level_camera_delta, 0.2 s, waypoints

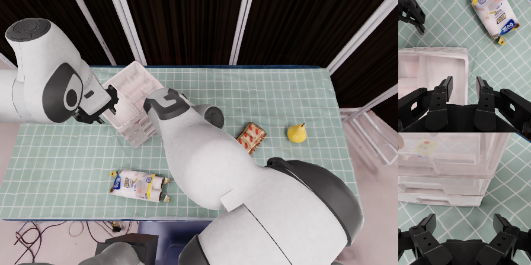R -97 781 357, -44 82 37, 65 0 76, 85. L -283 599 291, 0 100 0, -69 0 -72, 35. Camera 869, 1 93 36, 100 -1 0

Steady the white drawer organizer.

R480503513501499500500 L499531498500500500501
